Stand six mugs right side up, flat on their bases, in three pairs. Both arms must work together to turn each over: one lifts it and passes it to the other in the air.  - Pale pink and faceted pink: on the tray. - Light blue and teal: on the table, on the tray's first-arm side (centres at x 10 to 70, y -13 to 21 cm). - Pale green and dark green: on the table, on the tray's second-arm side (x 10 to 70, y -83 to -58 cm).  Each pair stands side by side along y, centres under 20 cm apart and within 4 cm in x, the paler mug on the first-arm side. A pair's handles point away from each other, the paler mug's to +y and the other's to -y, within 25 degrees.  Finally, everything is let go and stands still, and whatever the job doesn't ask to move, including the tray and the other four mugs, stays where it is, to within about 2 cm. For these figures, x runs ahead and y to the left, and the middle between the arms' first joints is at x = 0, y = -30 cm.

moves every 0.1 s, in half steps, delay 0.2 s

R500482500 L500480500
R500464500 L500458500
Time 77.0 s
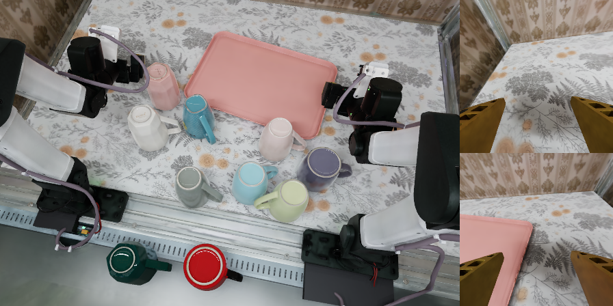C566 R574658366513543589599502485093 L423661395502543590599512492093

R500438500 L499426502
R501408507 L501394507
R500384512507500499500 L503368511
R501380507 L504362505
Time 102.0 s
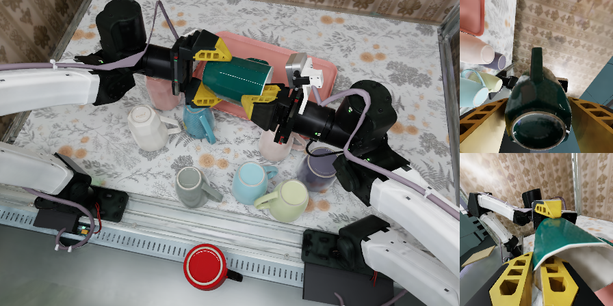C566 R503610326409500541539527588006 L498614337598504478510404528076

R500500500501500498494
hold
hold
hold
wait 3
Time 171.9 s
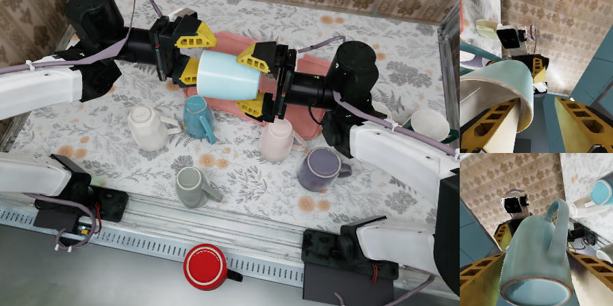C566 R500612337402503520497596473077 L493601338598496480501403526047

L507526513492496507500
L505522512492498507500
L503518506493500505500
L501510503
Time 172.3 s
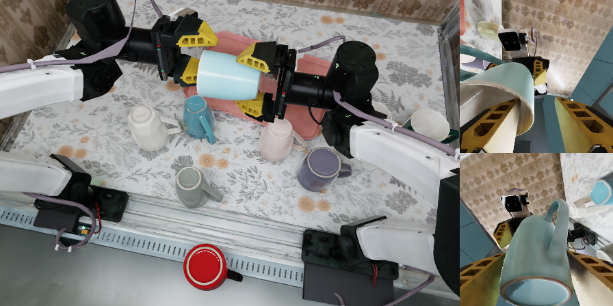C566 R500612337402503520497596473077 L494602339598497481502404527047

hold
hold
L500500500500500500460
L500498500500500500460
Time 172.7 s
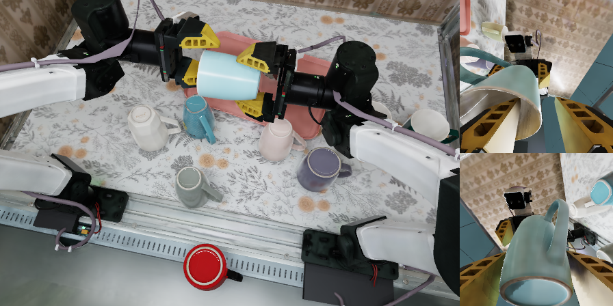C566 R500612337402503520497596473077 L494603339598498482504404529047

L500500500500500500474
L498498499498500499492
L498500499496500500493
R501506498 L499502497490502501495
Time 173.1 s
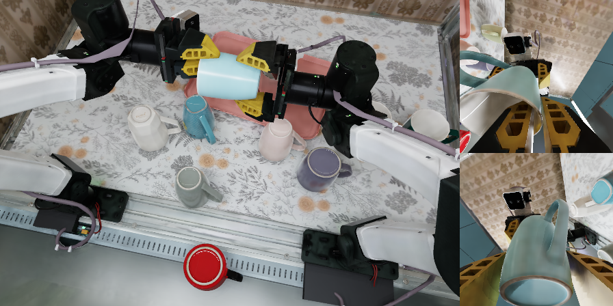C566 R500612337402503520497596472077 L494603340598498482503404527007

R501506498 L499504497489502503495
R501506498 L499504497489502503495
R501506498 L499504497489500503495
R501506498 L498504499489500503495
R501506498 L499504497489500503495
R501506498 L499504497489500503495
R499506497 L498504499491500504495
R499506497 L498504499492500502495
R501506498 L498504499492500502495
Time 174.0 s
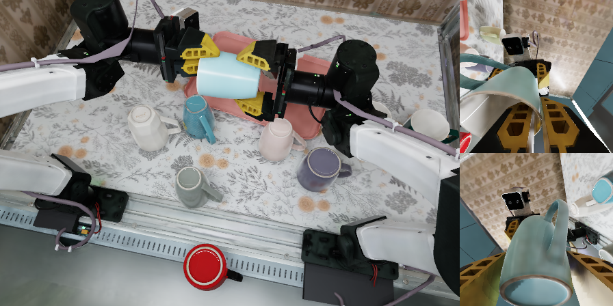C566 R500612337402502520496596471077 L494603340598497482502403525006

R501506498 L498504499492500502495
R501506498 L498504499494500503495
R499506497 L500504500
R499506497 L500504500
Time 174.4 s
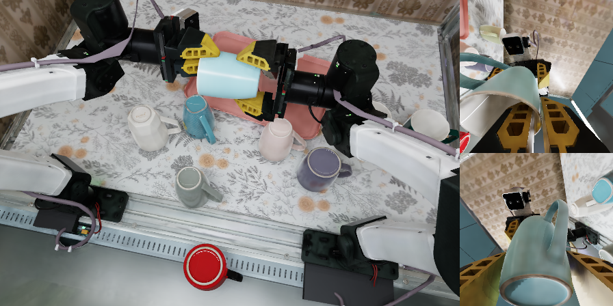C566 R500612337402502520496596471077 L494603340598497482502404526006

R501506498
R501506498
R501506498503500499516
R499506497503500499516
R501504498500500500515
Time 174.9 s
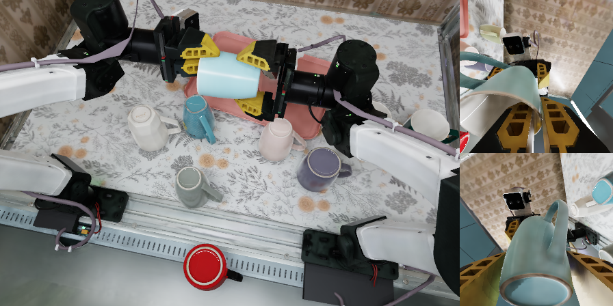C566 R500612337402502521497596473077 L494603340598497482502404527006

R500498500484500505500 L498482499527500488495
R500492504478500506500 L499476497538502484495
R498492504477500505500 L499476497538502484495
R498492504477500505500 L499476497538502484495
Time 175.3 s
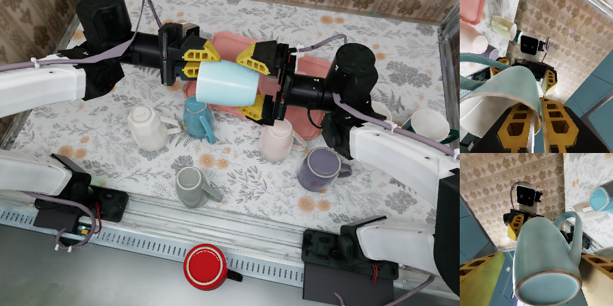C566 R500613336402503520499598483092 L494606340599502483509411545005

R498494504479500505500 L499476497538502484495
R500494504479500505500 L499478497535502485495
R515494501482500504500 L478480502532502488495
R531496497485500503500 L458486507524500490495
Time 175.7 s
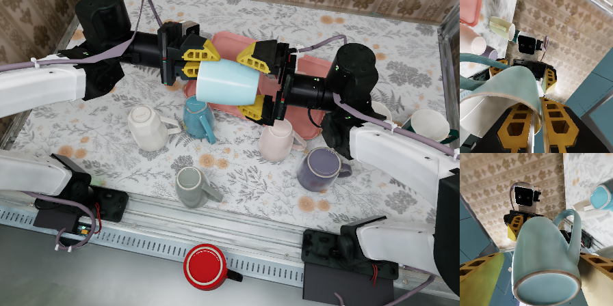C566 R500613336402503520498598480092 L494606340598501483508409541005

R543500496492500498500 L451492532515492497495
R546502486497498494500 L452490551512484500495
R521510482501496485500 L470492568508476507495
R495520484503494479500 L484496580503472511495
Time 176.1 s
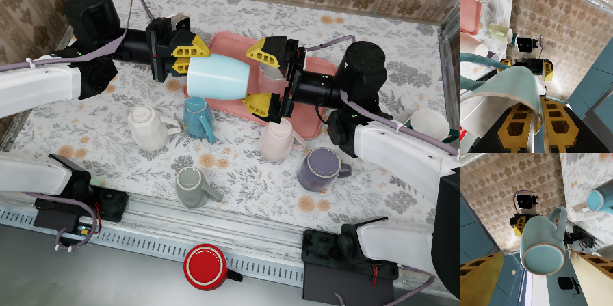C566 R505612338403503523497597476092 L489605343599499485505406535005

R482524490502494476500 L495496579500472512495
R476530494504496472500 L497504594499466515495
R476536498504500468500 L493520605493462521495
R479538500503502470500 L491522600493462521495
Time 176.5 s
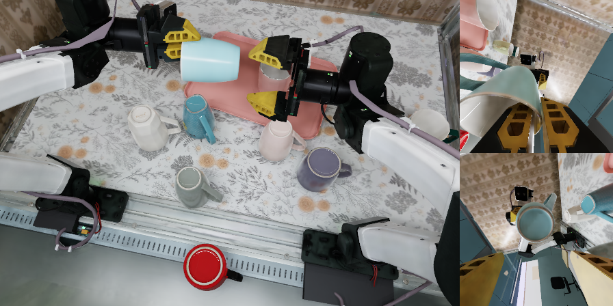C566 R505613338403509522505598482092 L485605352600503495504406534005

R480540503504502468500 L484526601496462525495
R479546505503502465500 L477530597496462528495
R481546506501502469500 L478526586496468525495
R481548506500500466500 L469532586495468529495
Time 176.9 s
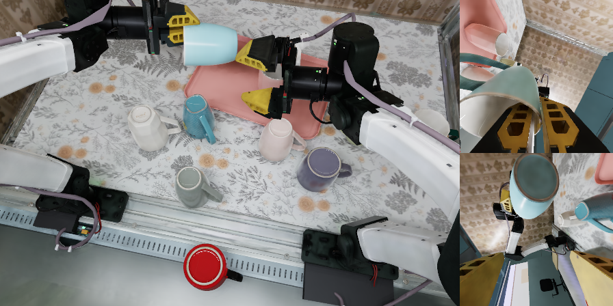C566 R501615339405519523517598490092 L484609365599512512507408539005

R483552507502500462500 L464536583494468531495
R485544503500500466500 L467530573495472529495
R486544501503498465500 L459534571496472532495
R487548500502498462500 L453538570494474536495
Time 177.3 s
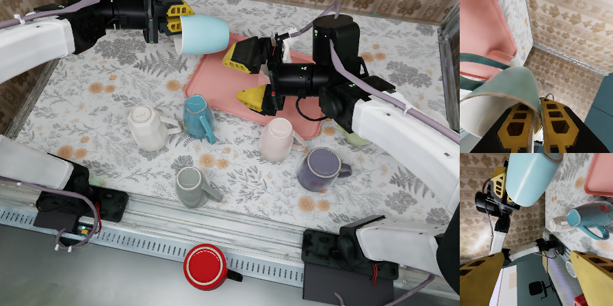C566 R497618341408531524531595496092 L480614377593525526511411544005

R488544500500498466500 L457532558496478532495
R488544498501496464500 L448536558494480536495
R489546499502496462500 L442540552491480538495
R492540498500496466500 L449532543492484535495
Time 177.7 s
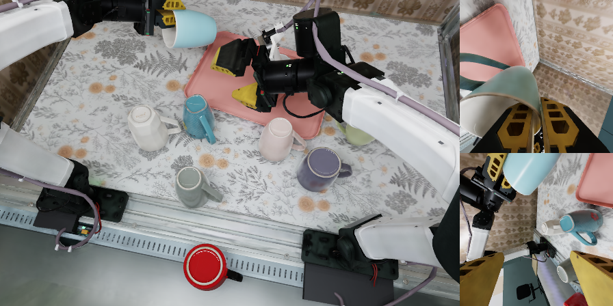C566 R494621343413542525544590502092 L473619386584539537518415549005

R493542496501496464500 L440538538491484538495
R493542496501494460500 L433542534487486541495
R494538494500494466500 L443534528488490534495
R494540494500492463500 L432538524486490538495
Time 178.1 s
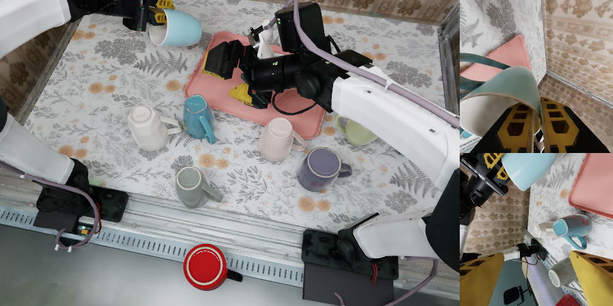C566 R491624344418551526554584507092 L467624392575552542525420554005

R498544495499492461500 L426542514483490543495
R499540493499494465500 L440532510485494535495
R499540490500492463500 L429536505481494540495
R501542489500490459500 L420540497477496542495
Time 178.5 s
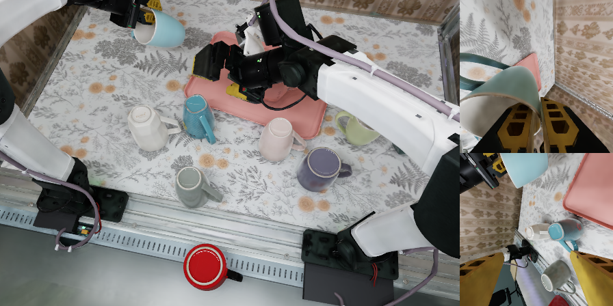C566 R488627346426562526567573514092 L457630397560567543534429562005

R502536492497492464500 L434532496480498537495
R503538490498490462500 L423534487476498539495
R507542488495490459500 L417536477472500544495
R507536488495492463500 L432528479474502536495
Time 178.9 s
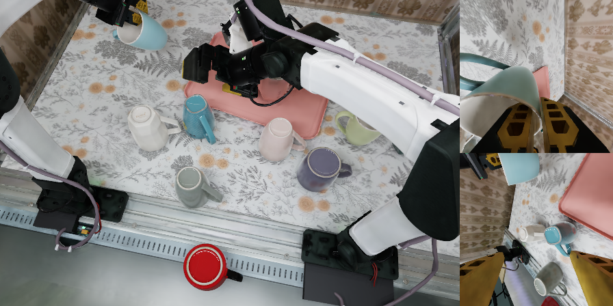C566 R485629347434570526575563520092 L447634399547578541542439567005

R506536485496490461500 L421530470469502540495
R509540484496488457500 L415530460464504542495
R510536485495490463500 L428526461467504535495
R510538485494488460500 L419524451463506539495
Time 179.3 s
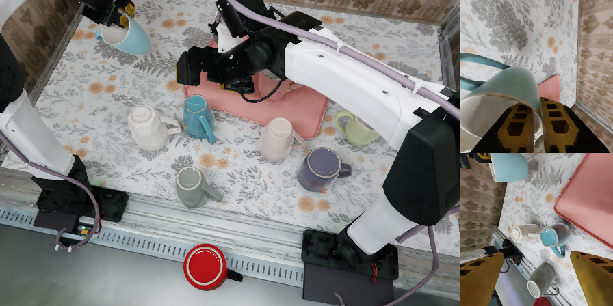C566 R483631348443578526582551526092 L437637398534588534550452572005

R516540484493488455500 L412524440457510541495
R513532484492490461500 L429518447463510534495
R513534480491488458500 L423524440460510535495
R519538478491486454500 L424530431456510535495
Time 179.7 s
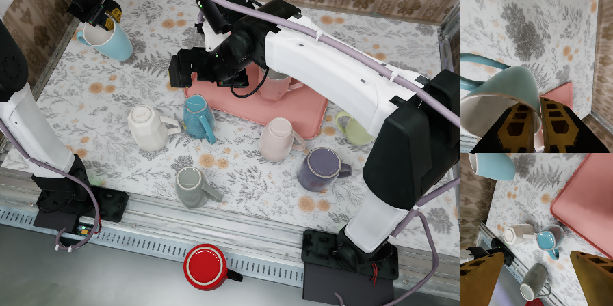C566 R481633350452584525586539533092 L428639397522594525556467576005

R517536482491482450500 L430546432455510532495
R516538479489480446500 L437560436460510528495
R521538478488480443500 L454566443465510522495
R528538474486480442500 L466572445468508517495
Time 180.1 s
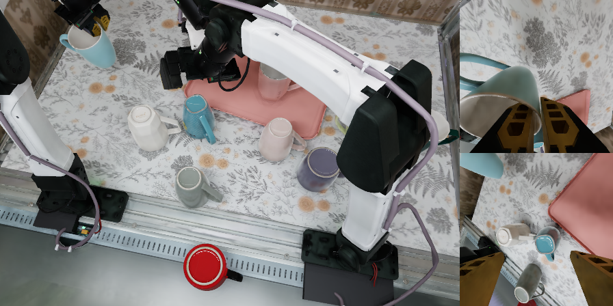C566 R477634352463590524588526540092 L419642393511598516561481577005

R535536469486486451500 L474558456472506514495
R541538467484488455500 L477552467480504512495
R543540467485490457500 L480548471483504511495
R536534472485492465500 L479546468481504510495
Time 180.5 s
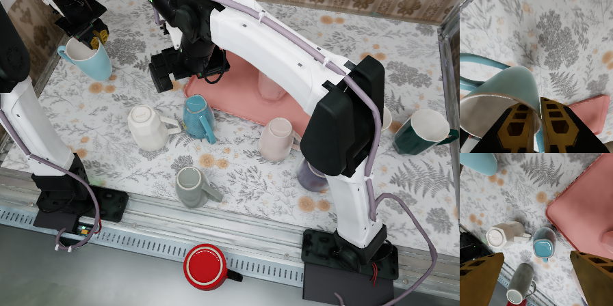C566 R475636353476595522587511548092 L417649390507599509563489577005

R534538471485494469500 L480540466481504510495
R532536470487496474500 L479536468481504510495
R532536470487498477500 L480540466481504510495
R530532471488498480500 L479534463478502511495
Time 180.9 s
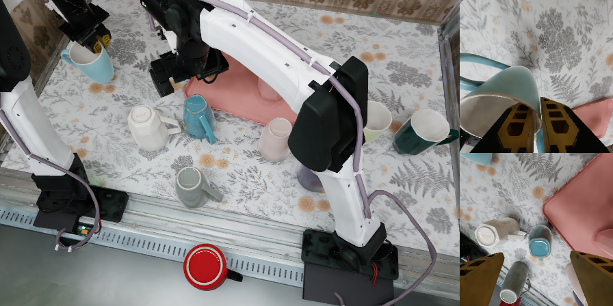C566 R476638353483596521586504551092 L417653390507599510563488576005

R531538469486500479500 L479536463478502511495
R530540471486500479500 L479536463478502511495
R529542472486500479500 L480540462478502511495
R529538472487500482500 L480536462476502510495
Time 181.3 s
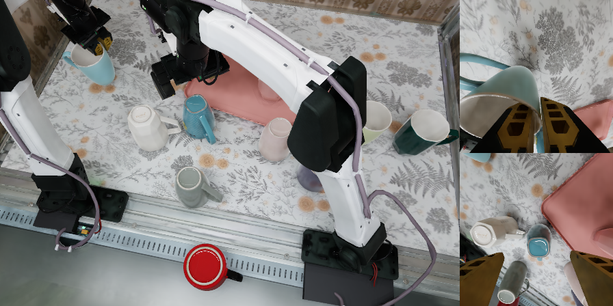C566 R476639353485597521586503551092 L417655391507599510564488576005

R529538472487500482500 L480530462476502510495
R526536473487500482500 L480526462478502511495
R521526478490500485500 L480522462479502509495
R521524478490500485500 L480522462479502509495
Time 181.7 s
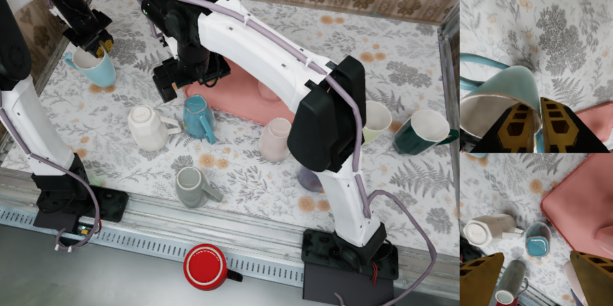C566 R477641352487597519586502551092 L417657391507599510564488576005

R521524478490500485500 L481522460478502511495
R521524478490500485500 L482520463479502509495
R519522481491500488500 L488516464481502506495
R517518486492500489500 L493508467485502503495
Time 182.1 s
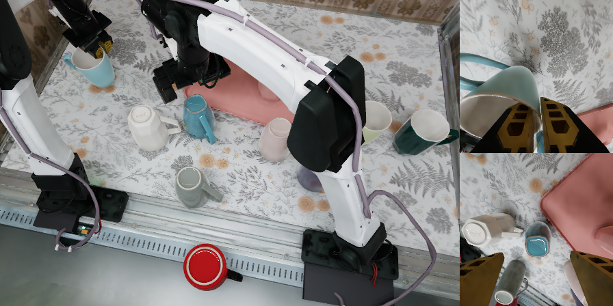C566 R477641352487597519586501552092 L416658391505599509564489576005

R512512491495500493500 L497504471487502502495
R507506495 L500502479490500501495
L502500488494500499495
L503500495
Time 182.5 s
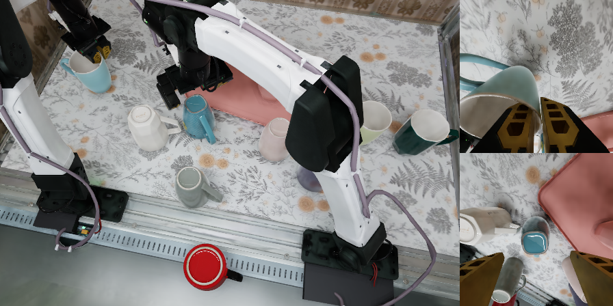C566 R479644350492598516586499552092 L414660387502600503565496576005

R500496500
R499496502 L503498504
R499496502 L503498504
R499496502 L503498504
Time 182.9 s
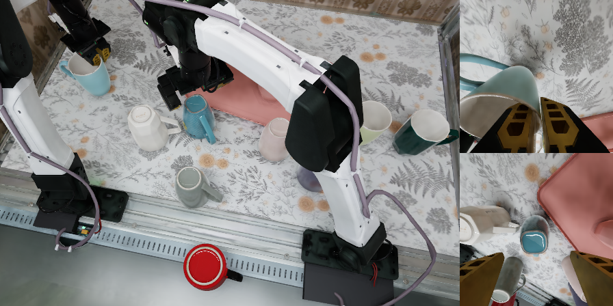C566 R479644349493599515586498552092 L414660386502600501565498576005

L503498504
R499496502 L503498504
R499496502 L503498504
R499496502 L503498504
L503498504
R493514501 L503498504501500498540
R488530500501496503500 L503498504503500499540
R488548500 L503498504503500499529
R484554505 L503498504
R478544511507498508500 L501482503
R475536516508498511500 L501466503
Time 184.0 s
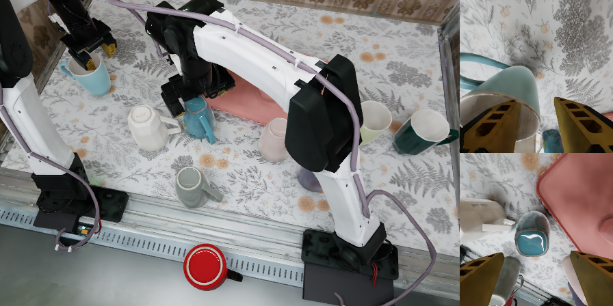C566 R481650347497599512585497553092 L414660386502600500565498576045

R475528516508498511500 L500444504
R478524515508498511500 L501434503
R479518514509500509500 L501442498
R483514511507500508500 L500450491
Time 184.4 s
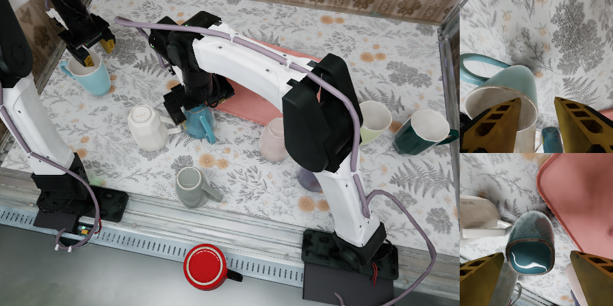C566 R481657347497599511585497553092 L414657386502600501565498576046

R483506511507500508500 L500456488
R483504511507500508500 L500456491
R484504509505500507500 L501460494
R485504510505500507500 L501464494
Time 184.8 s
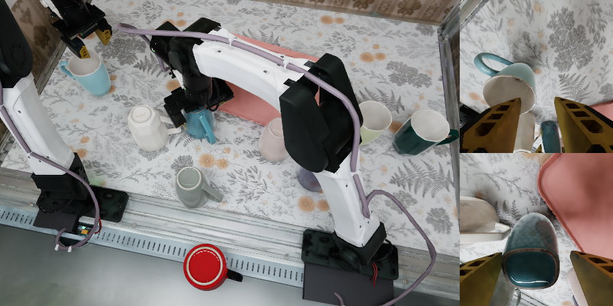C566 R480660348496599512584497553092 L414650387502600501565498576046

R486502508505500507500 L501466494
R487506507503500506500 L500466496
R487506507503500506500 L500466496
R486502508505500507500 L502472496
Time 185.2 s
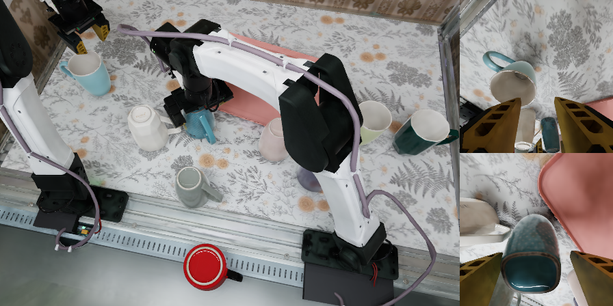C566 R480660348495599513584497553092 L414646387502600500565498576046

R486502508503500506500 L500480496
R487502507503500506500 L500484496
R487500507503500506500 L501484498
R487500507503500506500 L500484500
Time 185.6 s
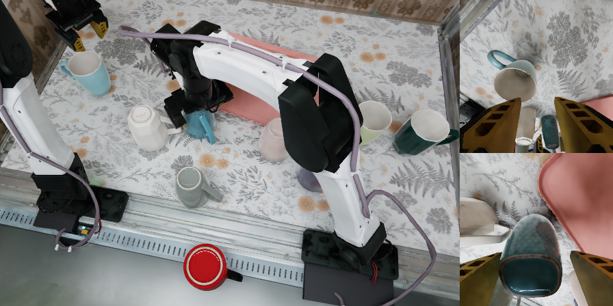C566 R480661348495599513584497553092 L414644386502600500565499576046

R488500505503500506500 L500486500
R491500504 L500486500
R493498501 L500488500
R496496500 L500488500
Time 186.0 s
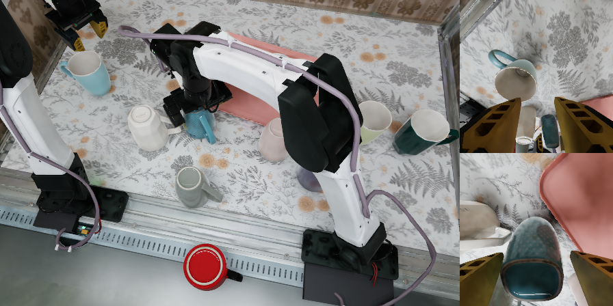C566 R479661349494599514584498553092 L414644386502600500565499576046

R496496498 L500490500
R499496497 L500492500
R499496497 L500494500
R499496497
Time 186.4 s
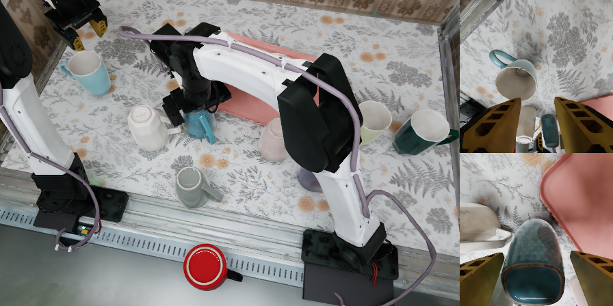C566 R479661349493599515584498553092 L414643386502600501565498576046

R500496500
R500496500
R500496500
R500496500
R500496500
R500496500
R500496500500500500460
R500496500500500500460
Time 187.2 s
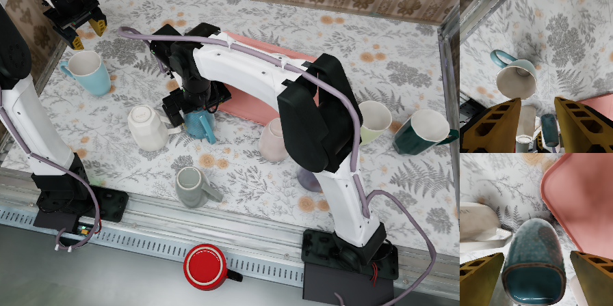C566 R478662349493599515584498554092 L414642386502600501565497576046

R500496500500500500460
R502496501501500498460
R502496501501500498460
R502496501500500500460
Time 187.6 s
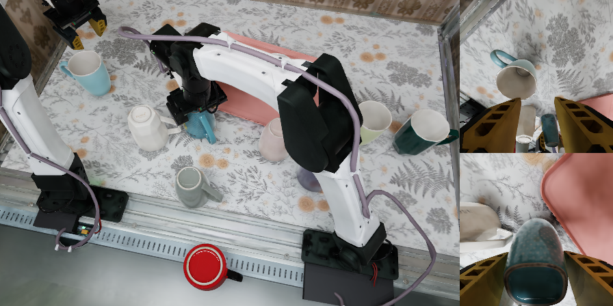C566 R478662349493599514584498554071 L414642386502600501565497576046

R499496502
R499496502
R499476502
R499456502
R498426504 L517500489499504490500
R498406504 L536500476499508481500
R505400498502504505490 L554498463500512470500
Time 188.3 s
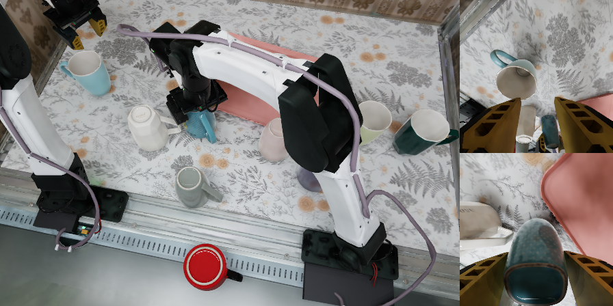C566 R479660349493599514584498554071 L414642386502600501565497576046

R515406490500508509490 L564500453499514465500
R522422485495508509490 L561504460500514466500
R527416485497516521490 L572504460503518461500
R525404488501520535490 L583504456504520455500
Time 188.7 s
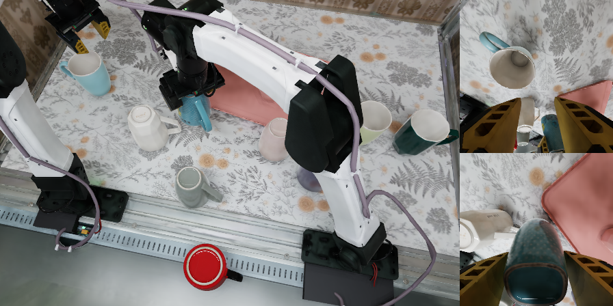C566 R477647350490598516585500553071 L419640381514599501566489574046

R523416495502520533490 L570504468505518462500
R519426499504522539490 L575496471509518459500
R509440505504522543490 L579496468511518456500
R503460504500518537490 L568500471508516464500
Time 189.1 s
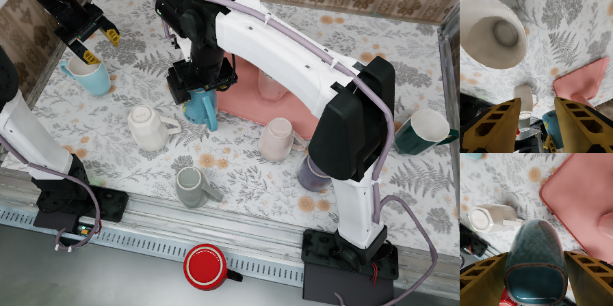C566 R482636346482597515588509547071 L428639374532595500568477570046

R501448507502520542490 L573492467510516460500
R496436511504522550490 L580488466512518454500
R494444511504518543490 L565494472509516462500
R494436511504518548490 L570486468512516457500
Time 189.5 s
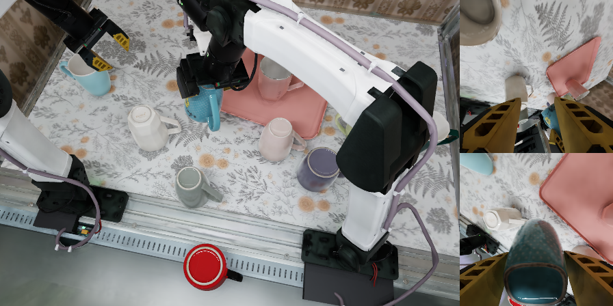C566 R486633344471595514590522537071 L437638368547588501567464565046

R492434511503518552490 L576482466514516453500
R491448509503514545490 L564488471510514460500
R495440509501516548490 L568480467513516455500
R492432511503516554490 L572476464515516451500
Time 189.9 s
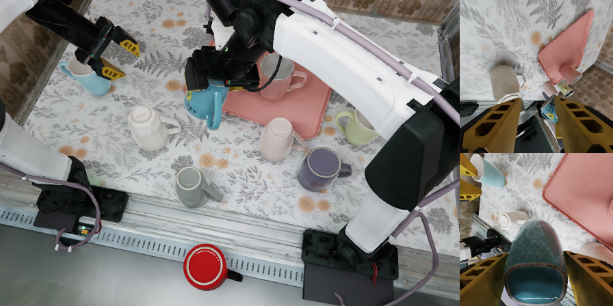C566 R489628343460590516589535529071 L444636363560580501563452561046

R490442510503512545490 L560484469513512459500
R492436510503514549490 L564474467515512456500
R491432509502514556490 L567468468516512450500
R497434505498514563490 L575464454516512442500
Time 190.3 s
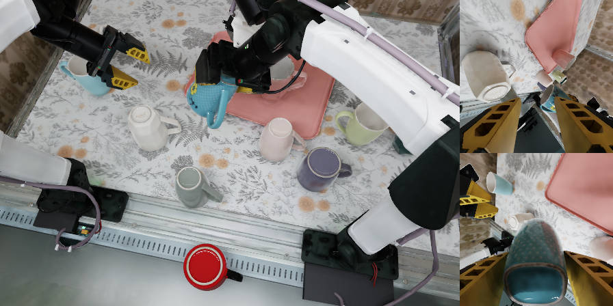C566 R492624342447583517585550517071 L453632355574567501556437553046

R501426507497514564490 L579456452517512439500
R496422507498512567490 L575448454518510437500
R493422505497510569490 L570444459518510437500
R494424503497508569490 L561444467518510442500
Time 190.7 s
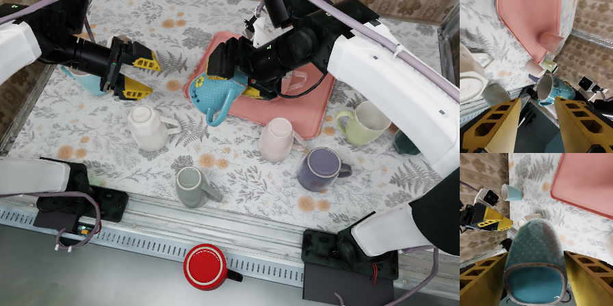C566 R496621340434573518574567503071 L462628346587549502543422546046

R495422502495506568490 L555444471516508445500
R496420503497504569490 L548442474516508450500
R497420501497502569490 L544442474517508452500
R493426501504498555490 L531448485516506463500
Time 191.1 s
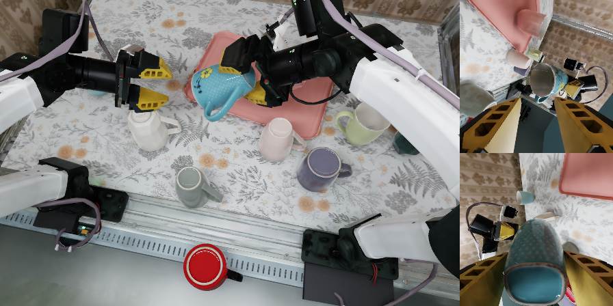C566 R498618339420557519556582488071 L470624339596527503524411539046

R494426499505494553490 L528452486517504468500
R496424498505494553490 L526458487516502470500
R502432496506494547490 L524468486515502476500
R503432495506494547490 L522476494512500482500
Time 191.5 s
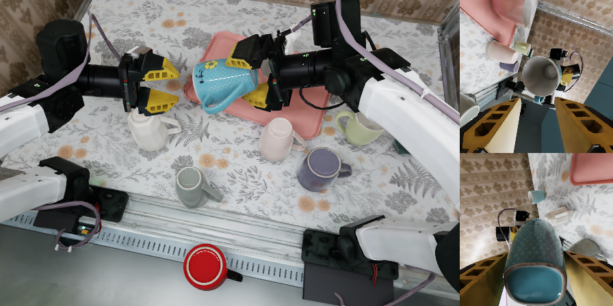C566 R499615339411541520536590477071 L475619336599512501511407535046

R504430493509492546490 L520478502513496484500
R507432492509492546490 L521486503511496488500
R504436493515492535490 L516496504508496490500
R502434492518490530490 L517500507504496493500
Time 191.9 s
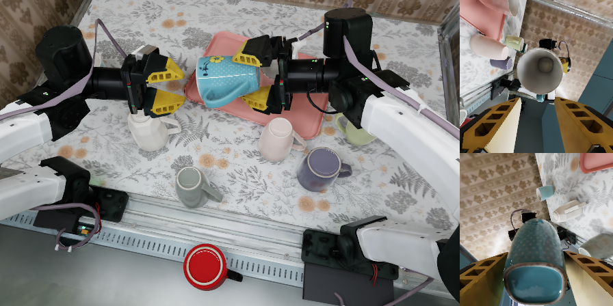C566 R501614339406527520520593468071 L478615333600505499505405532046

R503436490519490528490 L517504507503496495500
R506442489517492527490 L521506507503496495500
R506452489518494521490 L517504507505496496500
R505452491521494516490 L510502508505496496500
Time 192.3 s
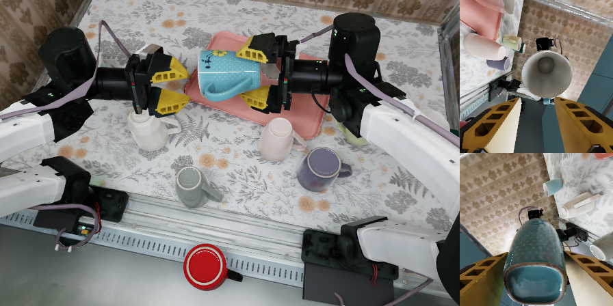C566 R501611339403517519509593465071 L480615333600503499504405531046

R504454493523494512490 L505500507506496494500
R504458493522494510490 L505500507506496494500
R506464494523496508490 L506500506506498494500
R505466496521496507490 L504502505505498496500
